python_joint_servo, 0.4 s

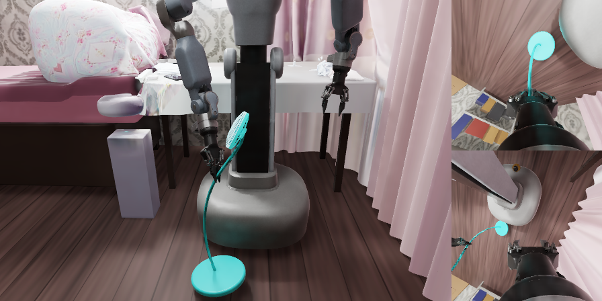R joints -156 76 54 120 -7 -29 -37, -239 -328 -57, -23 16 -96, 28 -94 -22, 71. L joints 129 -80 -10 -66 -68 18 -21, -546 123 -209, -59 -21 -78, 60 -76 -25, 13. Camera -1553 -3 353, 91 8 -40, 8 -100 -3
right.servo_j([-2.718, 1.333, 0.938, 2.087, -0.122, -0.510, -0.651])
right.gripper.move(0.071)
left.servo_j([2.247, -1.391, -0.169, -1.145, -1.189, 0.317, -0.367])
left.gripper.move(0.013)

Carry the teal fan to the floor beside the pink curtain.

right.gripper.move(0.070)
left.servo_j([2.219, -1.439, -0.127, -1.080, -1.321, 0.258, -0.310])
left.gripper.move(0.000)
